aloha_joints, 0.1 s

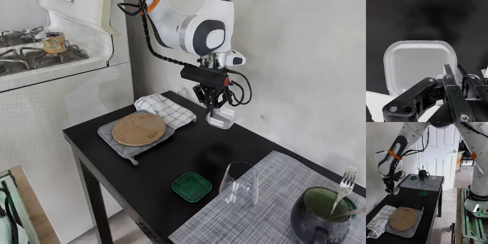R joints 3 35 2 -104 -2 141 -11, 654 58 83, 3 1 -100, -28 96 0, 8. Camera 98 -432 507, 56 63 -53, 75 -66 1
[0.049, 0.604, 0.036, -1.822, -0.029, 2.458, -0.189, 0.10]

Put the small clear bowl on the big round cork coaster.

[0.053, 0.584, 0.034, -1.830, -0.031, 2.420, -0.185, 0.00]
